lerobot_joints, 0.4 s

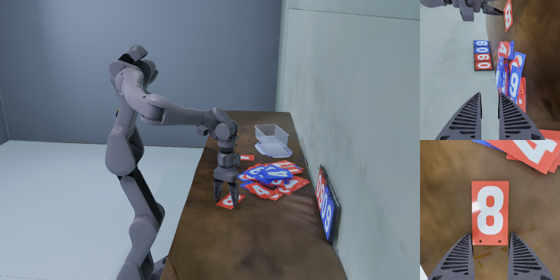R joints 5 -67 -92 -108 20 -64 56, 462 -337 19, 0 0 -100, 90 -44 0, 80. L joints 104 40 -2 -126 58 -16 -8, 481 94 145, 78 -59 -21, -17 13 -98, 37. Camera 535 -1768 830, -9 93 -34, 99 10 0
{"right_j1.pos": 4.5, "right_j2.pos": -67.0, "right_j3.pos": -92.4, "right_j4.pos": -108.3, "right_j5.pos": 20.4, "right_j6.pos": -64.4, "right_j7.pos": 55.8, "right_grip.pos": 67, "left_j1.pos": 103.7, "left_j2.pos": 39.5, "left_j3.pos": -1.6, "left_j4.pos": -125.6, "left_j5.pos": 58.1, "left_j6.pos": -16.3, "left_j7.pos": -8.2, "left_grip.pos": 31}

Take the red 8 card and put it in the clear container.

{"right_j1.pos": 4.0, "right_j2.pos": -66.9, "right_j3.pos": -92.4, "right_j4.pos": -107.9, "right_j5.pos": 20.5, "right_j6.pos": -64.0, "right_j7.pos": 55.1, "right_grip.pos": 68, "left_j1.pos": 103.7, "left_j2.pos": 39.5, "left_j3.pos": -1.6, "left_j4.pos": -125.6, "left_j5.pos": 58.1, "left_j6.pos": -16.3, "left_j7.pos": -8.2, "left_grip.pos": 30}
